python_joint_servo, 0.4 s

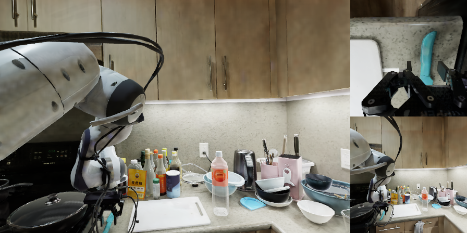R joints -7 53 33 -102 -47 145 26, 586 276 24, 6 3 -100, -48 88 0, 53. Camera 16 -291 493, 92 38 -1, 38 -92 -3
arm.servo_j([-0.121, 0.921, 0.579, -1.777, -0.822, 2.535, 0.460])
arm.gripper.move(0.053)

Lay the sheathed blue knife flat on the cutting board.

arm.servo_j([-0.102, 0.956, 0.563, -1.743, -0.832, 2.546, 0.468])
arm.gripper.move(0.052)
